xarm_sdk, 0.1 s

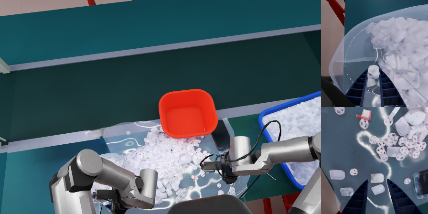R 255 -256 33, 0 0 -100, 98 -18 0, 39. L 217 253 39, 1 64 -77, 99 -9 -6, 21. Camera 120 49 1102, 42 -7 -91, -17 -99 0
right.set_servo_cartesian([255.2, -256.4, 32.7, -179.9, 0.0, 79.4])
right.set_gripper_position(327)
left.set_servo_cartesian([216.6, 253.5, 39.2, -175.6, -39.4, 81.9])
left.set_gripper_position(176)

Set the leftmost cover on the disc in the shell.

right.set_servo_cartesian([255.3, -256.4, 32.8, -179.9, 0.0, 79.4])
right.set_gripper_position(323)
left.set_servo_cartesian([204.9, 284.5, 16.1, -174.9, -39.8, 82.0])
left.set_gripper_position(85)
